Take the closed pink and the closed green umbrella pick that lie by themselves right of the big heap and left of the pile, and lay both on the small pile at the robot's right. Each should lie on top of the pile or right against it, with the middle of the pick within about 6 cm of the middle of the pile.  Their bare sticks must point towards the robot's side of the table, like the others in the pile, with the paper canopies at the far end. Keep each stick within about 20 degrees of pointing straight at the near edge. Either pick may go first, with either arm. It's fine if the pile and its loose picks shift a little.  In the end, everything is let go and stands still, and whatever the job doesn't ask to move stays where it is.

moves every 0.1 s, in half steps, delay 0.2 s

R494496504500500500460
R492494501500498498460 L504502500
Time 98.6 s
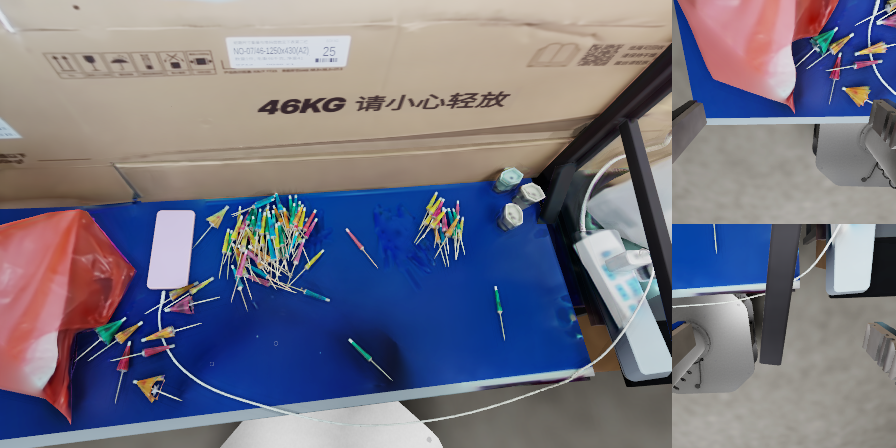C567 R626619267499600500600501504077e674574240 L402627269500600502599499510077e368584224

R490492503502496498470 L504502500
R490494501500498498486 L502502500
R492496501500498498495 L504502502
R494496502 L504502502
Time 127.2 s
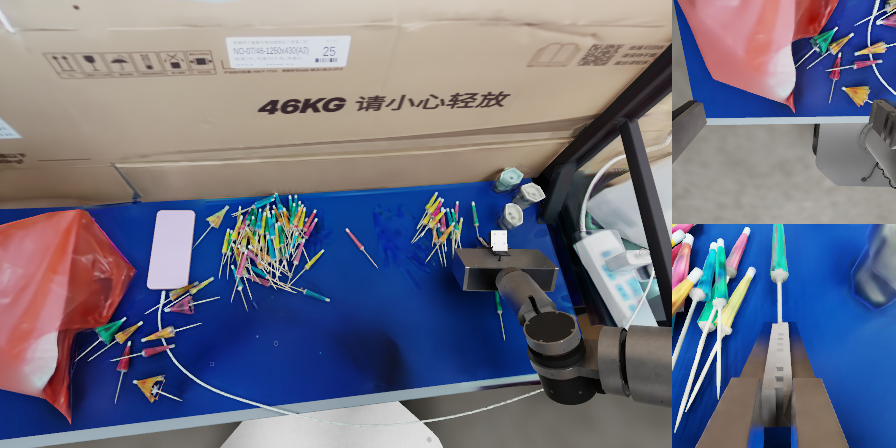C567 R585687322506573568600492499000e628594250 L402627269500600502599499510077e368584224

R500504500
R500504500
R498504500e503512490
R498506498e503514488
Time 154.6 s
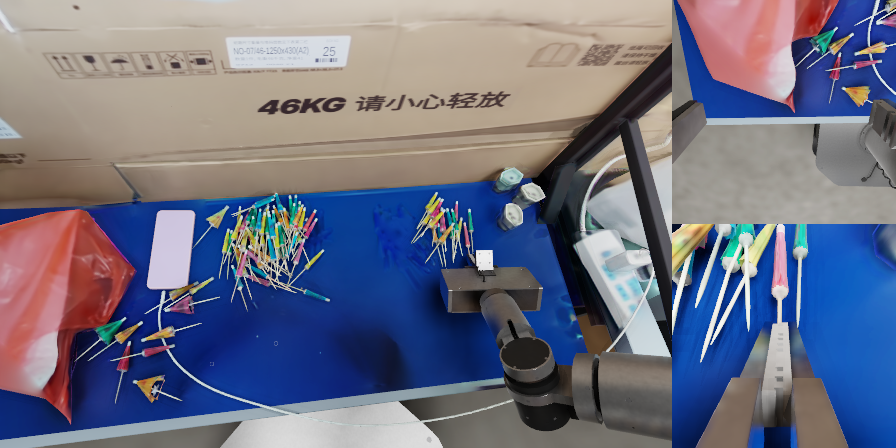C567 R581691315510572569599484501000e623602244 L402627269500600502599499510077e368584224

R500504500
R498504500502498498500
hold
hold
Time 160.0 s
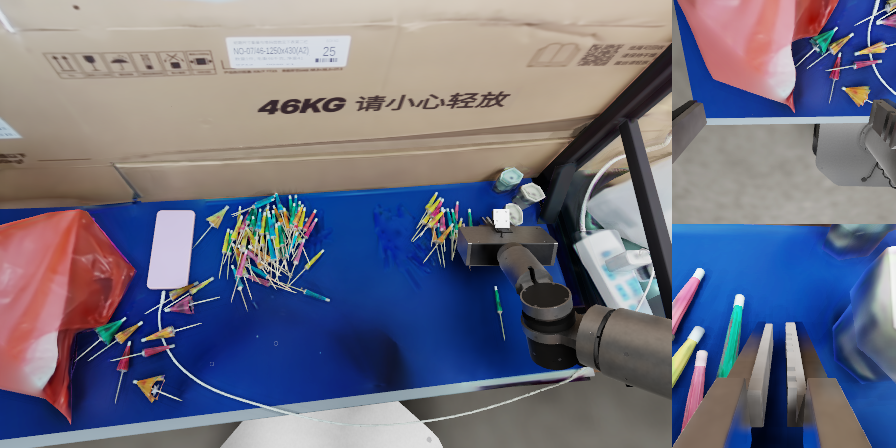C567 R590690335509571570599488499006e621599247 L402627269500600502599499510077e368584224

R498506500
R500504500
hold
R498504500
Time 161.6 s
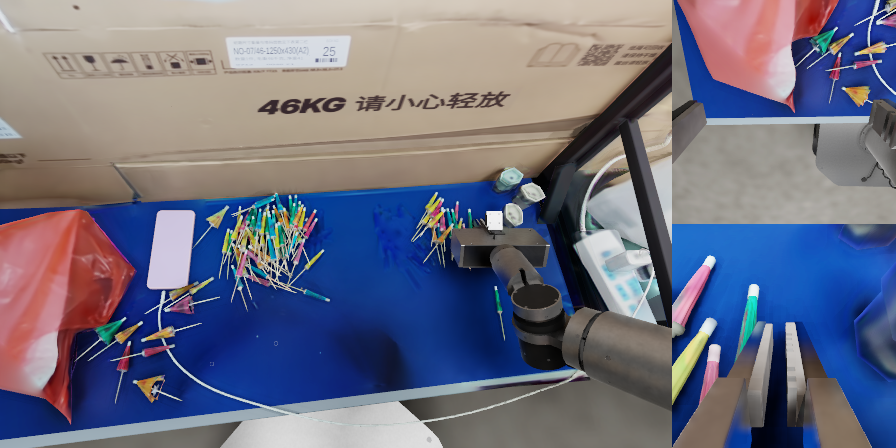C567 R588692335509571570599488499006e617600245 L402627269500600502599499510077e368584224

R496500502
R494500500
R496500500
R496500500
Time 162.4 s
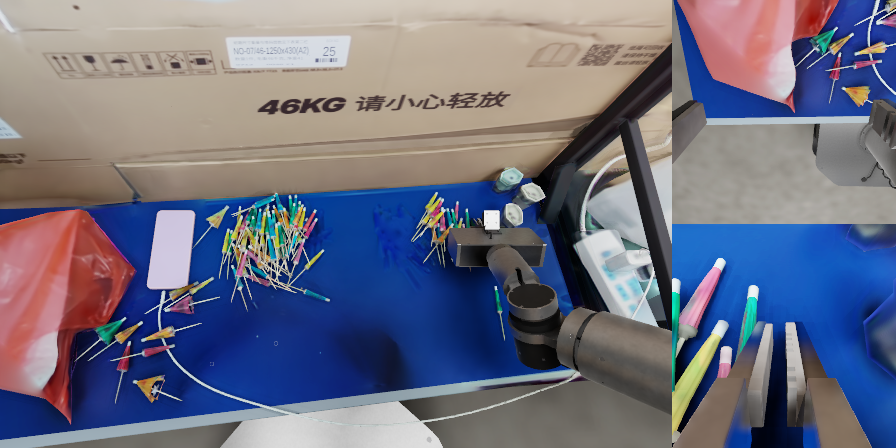C567 R587692335509571570599488499006e615601245 L402627269500600502599499510077e368584224

hold
hold
hold
hold
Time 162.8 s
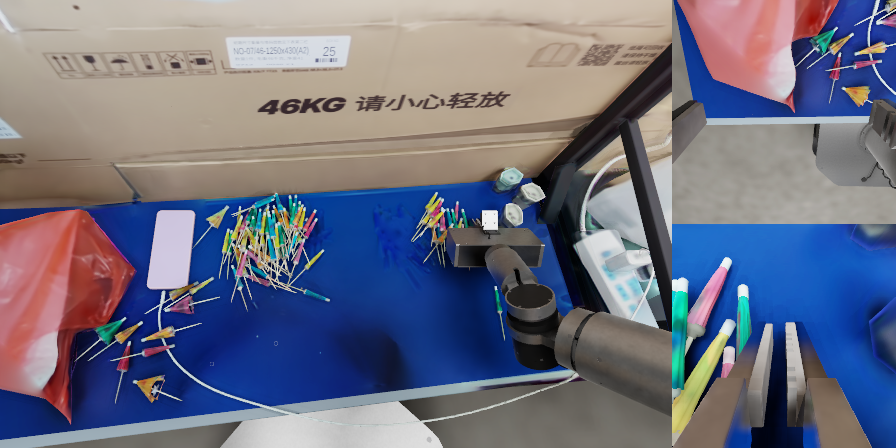C567 R586692335509571570599488499006e615600245 L402627269500600502599499510077e368584224

R504498500
R508494501
R508478501
R504464498
R495438486502500502500
R486416473502498506500
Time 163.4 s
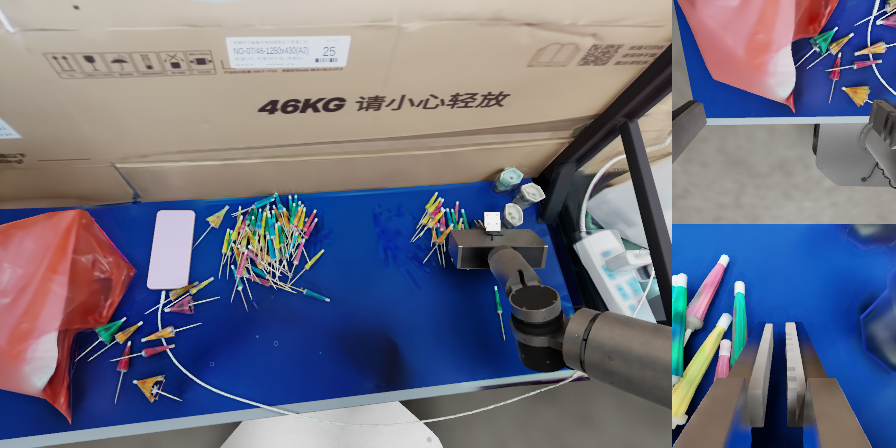C567 R587690334509571569599488500006e619599247 L402627269500600502599499510077e368584224

R488440479504500506500
R489478485
R483490481500500504500
R483488481
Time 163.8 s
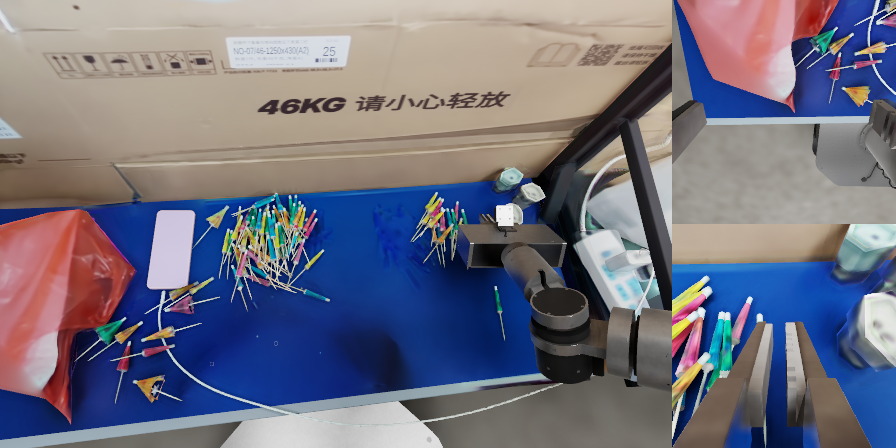C567 R584677330507570571600491500006e629594251 L402627269500600502599499510077e368584224

R485488483502500504500e511512489
R485488483e509516487
R487492481502500504500
R487492485
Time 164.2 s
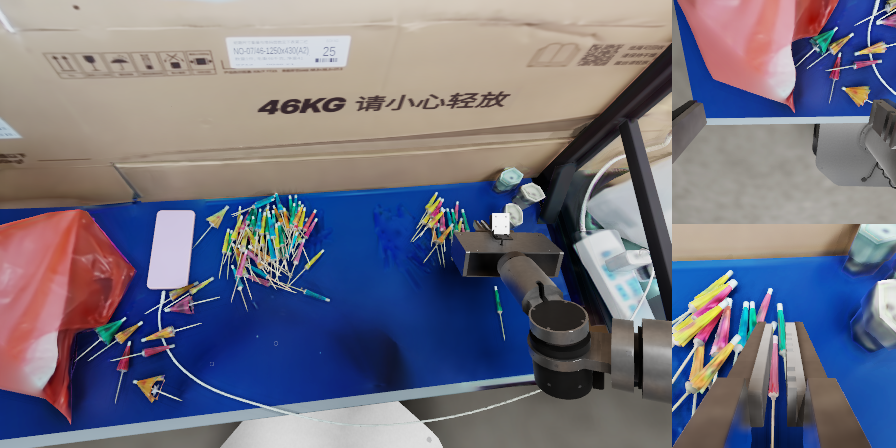C567 R581675326504570571600494500006e630595250 L402627269500600502599499510077e368584224

R489494487500500502500
R493494491
R493496491500500502500
R491498491502498504500
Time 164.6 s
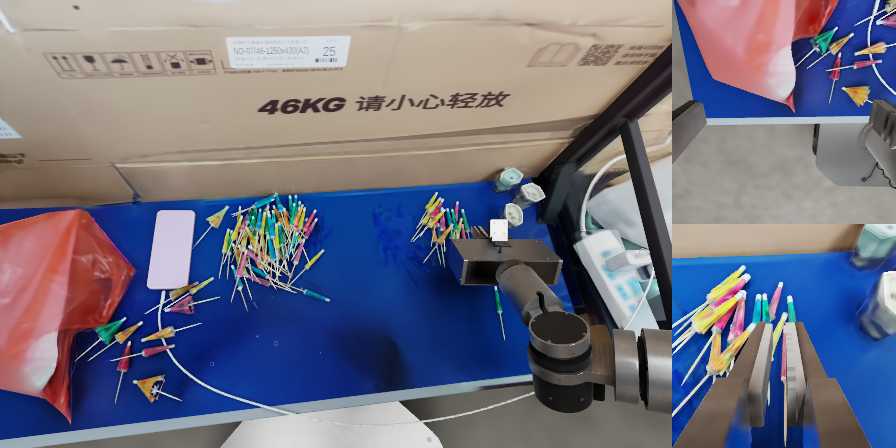C567 R578673323503570571600495501006e631596248 L402627269500600502599499510077e368584224

R491498491
R493498491
R491498491
R493500493500500502500
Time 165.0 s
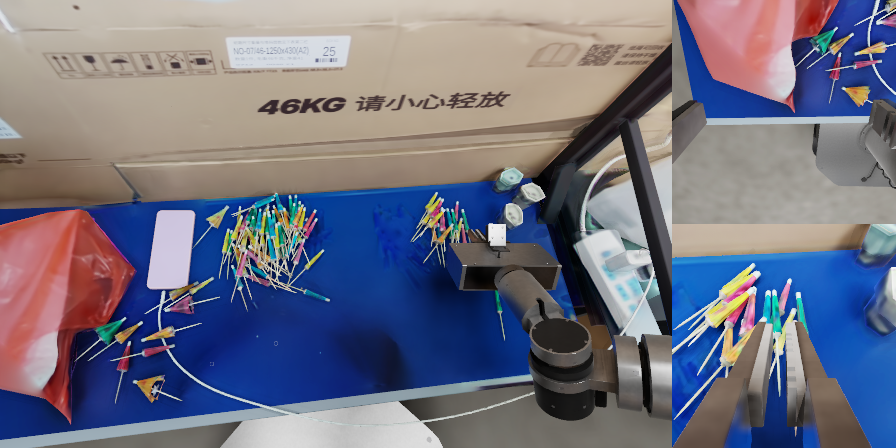C567 R576673321501569572600497502006e632597248 L402627269500600502599499510077e368584224

R494500494
R494498494
R494498496500500502500
R494500496
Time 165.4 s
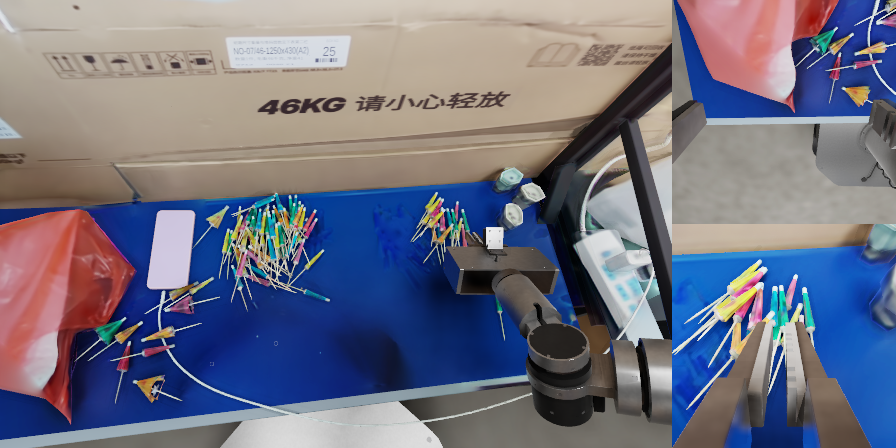C567 R575673319500570572600498502006e631597248 L402627269500600502599499510077e368584224

R494500496
R496500496
R496500498
R496498498502500502500
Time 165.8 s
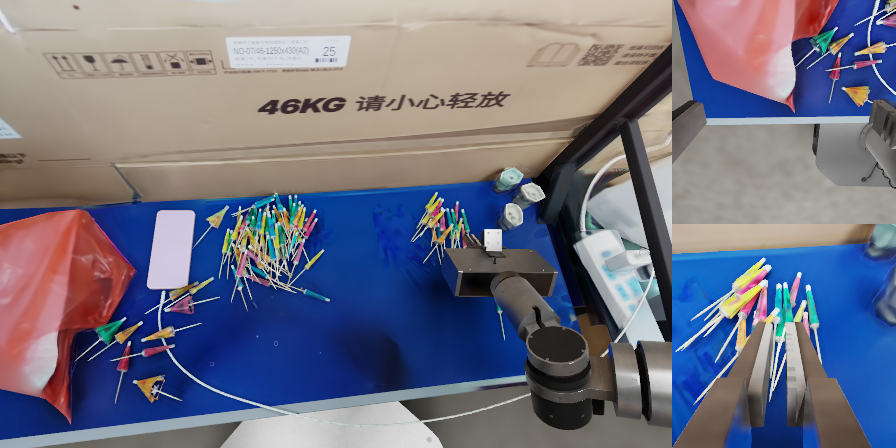C567 R574673318500570572600498502006e631597247 L402627269500600502599499510077e368584224

R496498496
R498500496
R498500498
R496500498
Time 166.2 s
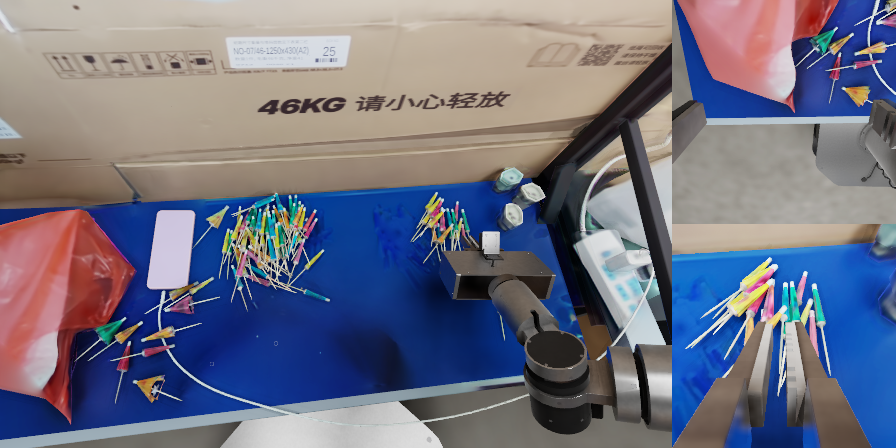C567 R573672317499569572600499502006e631598247 L402627269500600502599499510077e368584224

R496500496
R496498496
R496498498500500502500
hold
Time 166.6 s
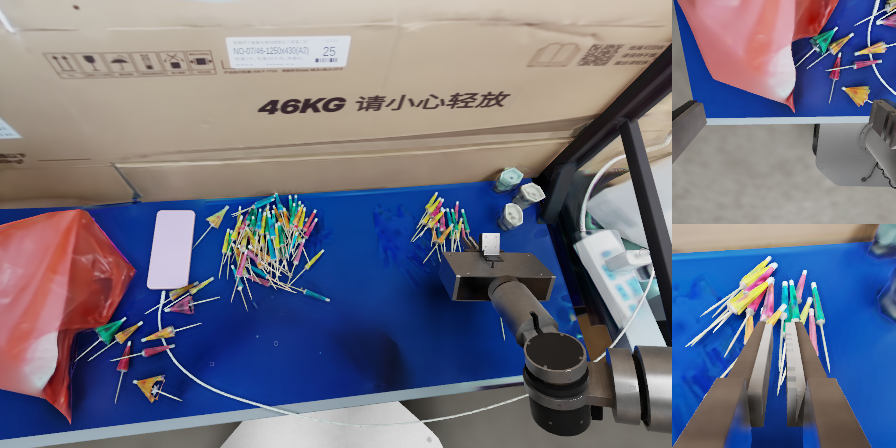C567 R572672317499569572600499502006e631598247 L402627269500600502599499510077e368584224

hold
hold
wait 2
R500500500500500500540
R500500500500500500540
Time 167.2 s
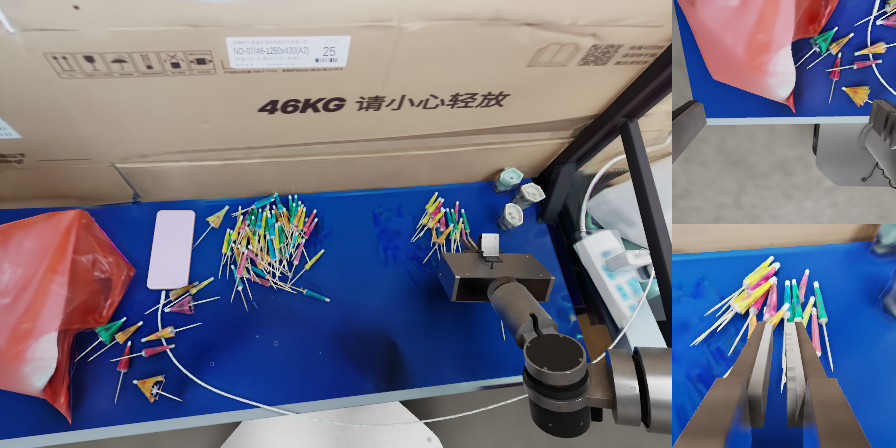C567 R572672316499569572600500502006e631598247 L402627269500600502599499510077e368584224

R500500500500500500540
R500500500500500500531
R500500500500500500516
hold
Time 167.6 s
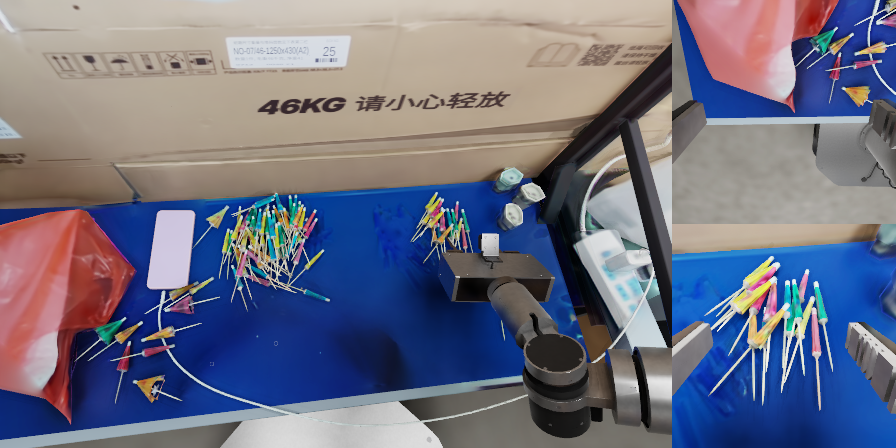C567 R572672316499569572600500502068e631598247 L402627269500600502599499510077e368584224

hold
hold
hold
hold
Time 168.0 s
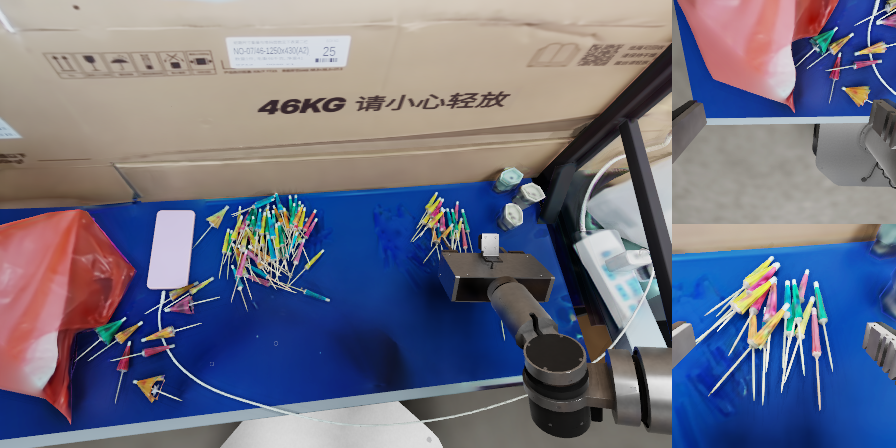C567 R572672316499569572600500502077e631598247 L402627269500600502599499510077e368584224

hold
hold
hold
hold
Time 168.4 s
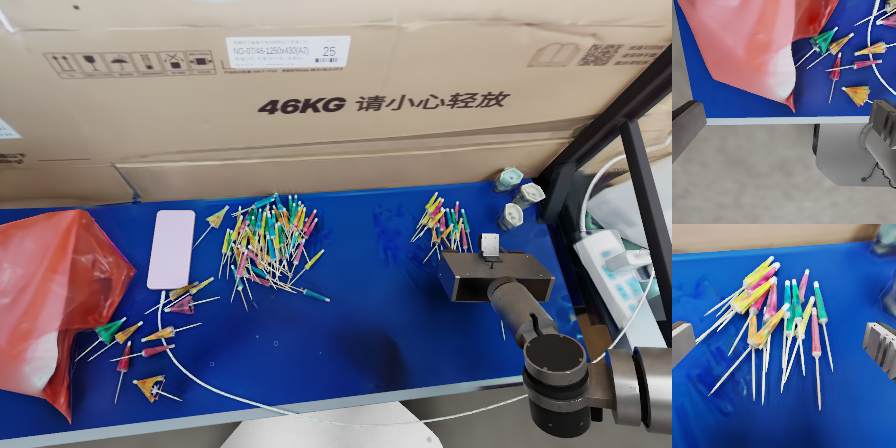C567 R572672316499569572600500502077e631598247 L402627269500600502599499510077e368584224

hold
hold
hold
hold
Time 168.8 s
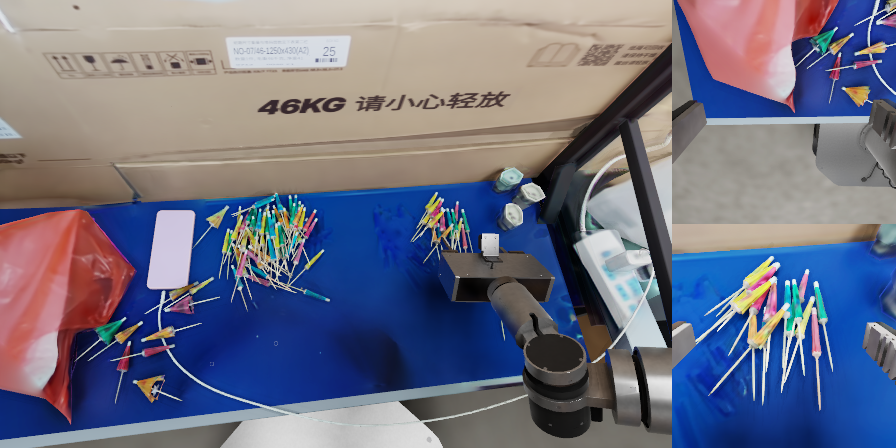C567 R572672316499569572600500502077e631598247 L402627269500600502599499510077e368584224

hold
hold
hold
hold
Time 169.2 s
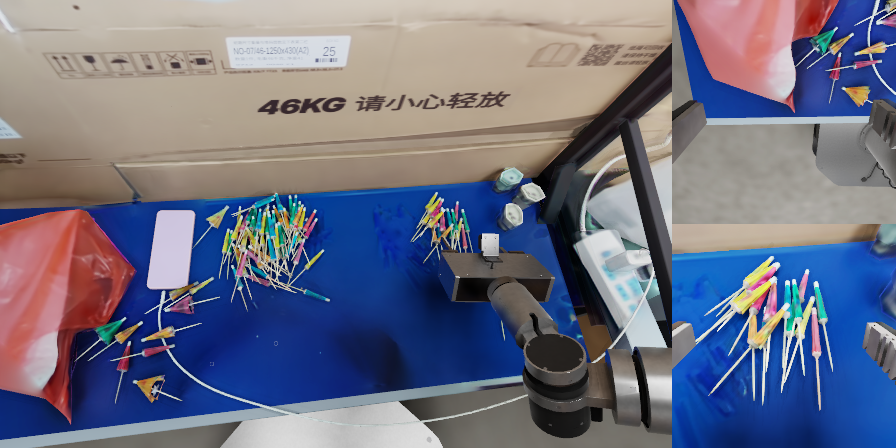C567 R572672316499569572600500502077e631598247 L402627269500600502599499510077e368584224

done
